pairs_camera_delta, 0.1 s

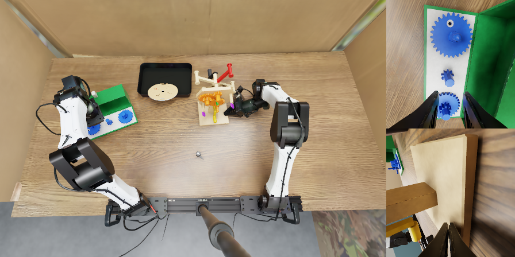R 158 -71 943, -82 28 49, 56 26 78, 0. L -409 -44 841, -18 22 96, -46 -88 11, 27. Camera 893, -1 -33 -94

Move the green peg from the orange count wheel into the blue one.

R: position x=+15 y=+12 z=+23 rotation rx=-0.7 ry=+5.0 rz=-2.7 | L: position x=+30 y=-2 z=-10 rotation rx=+0.7 ry=-5.2 rz=+12.3 grip=+1
